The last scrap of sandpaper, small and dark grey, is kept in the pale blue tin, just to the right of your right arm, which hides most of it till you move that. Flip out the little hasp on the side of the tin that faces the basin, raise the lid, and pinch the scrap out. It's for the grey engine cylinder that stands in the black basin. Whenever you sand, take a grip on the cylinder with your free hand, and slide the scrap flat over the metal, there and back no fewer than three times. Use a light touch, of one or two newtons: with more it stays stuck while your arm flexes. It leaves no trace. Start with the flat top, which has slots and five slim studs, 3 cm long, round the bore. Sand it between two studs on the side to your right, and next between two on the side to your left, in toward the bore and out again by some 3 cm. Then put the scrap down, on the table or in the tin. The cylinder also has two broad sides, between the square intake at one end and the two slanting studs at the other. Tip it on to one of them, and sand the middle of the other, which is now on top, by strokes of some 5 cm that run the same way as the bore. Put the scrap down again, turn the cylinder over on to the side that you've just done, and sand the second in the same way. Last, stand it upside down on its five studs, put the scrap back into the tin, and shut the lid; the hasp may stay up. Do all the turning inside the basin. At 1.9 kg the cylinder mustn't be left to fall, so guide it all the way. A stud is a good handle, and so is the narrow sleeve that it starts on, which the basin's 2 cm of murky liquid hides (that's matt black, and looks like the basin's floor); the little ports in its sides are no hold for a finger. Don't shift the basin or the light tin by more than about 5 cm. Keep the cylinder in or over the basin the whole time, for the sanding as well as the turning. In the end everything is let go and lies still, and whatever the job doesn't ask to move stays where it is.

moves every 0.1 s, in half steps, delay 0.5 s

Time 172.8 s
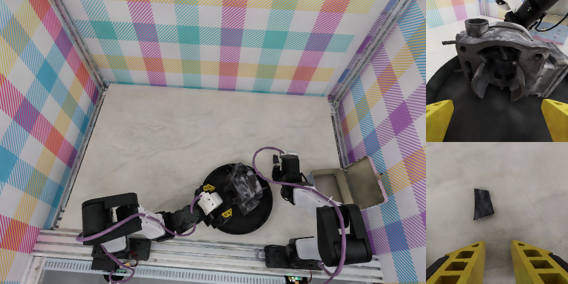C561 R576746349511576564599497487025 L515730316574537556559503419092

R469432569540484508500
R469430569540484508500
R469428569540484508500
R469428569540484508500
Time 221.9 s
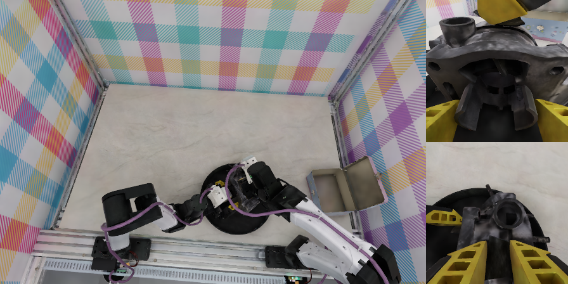C561 R533717329470576557589500546022 L524733322579537549551505414075

R500496500
R500494500
R498494500
R498496500
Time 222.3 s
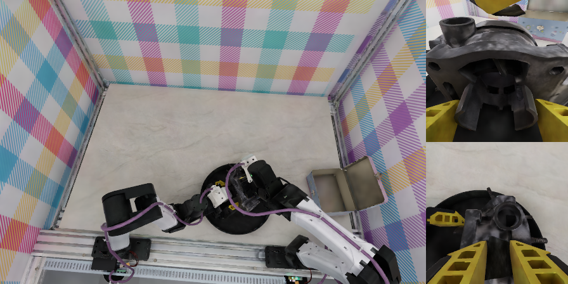C561 R533716329470576557588500547022 L524733322579537549551505414075

hold
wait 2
R486496492497498505500
R465492478492494510500
R458492474490494512500
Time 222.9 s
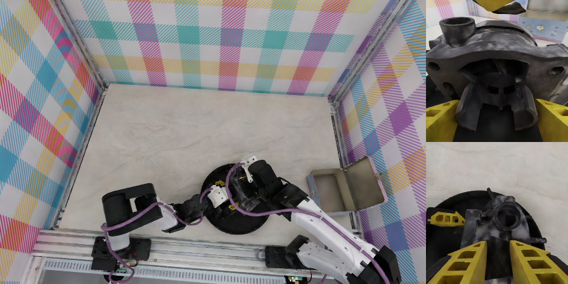C561 R533715329470576557588500547022 L524733322579537549551505414075

R465498476490494510500
R483506485491500504500
R494510491492502502500
R497510493494502501500
R497510494494502499500
R497510494
R497510496
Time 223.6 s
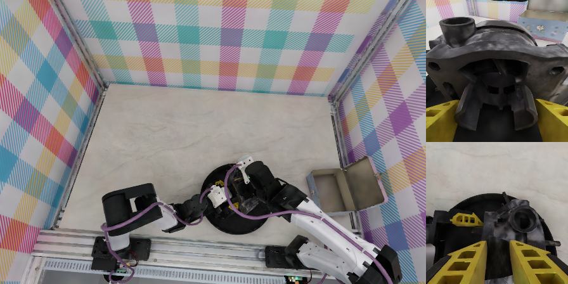C561 R529713327464575555586505551022 L524733322579537549551505414075

R498510498
R498508500
R498504500
hold
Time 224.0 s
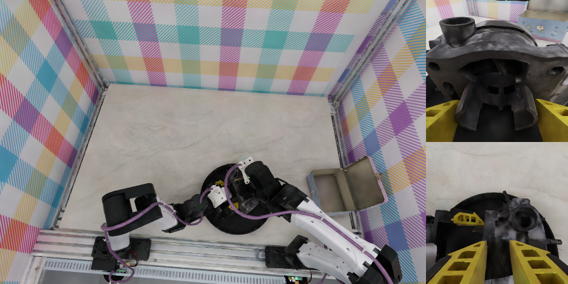C561 R529713326464576554586506550022 L524733322579537549551505414075

hold
hold
hold
hold
